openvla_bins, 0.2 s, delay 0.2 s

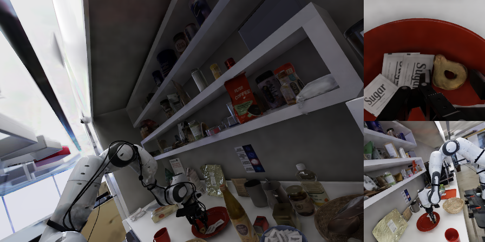R 121 637 877, 43 90 -11, -79 43 44, 56. Camera 557, -43 -90 10

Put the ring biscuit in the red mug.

128 128 128 128 128 128 160
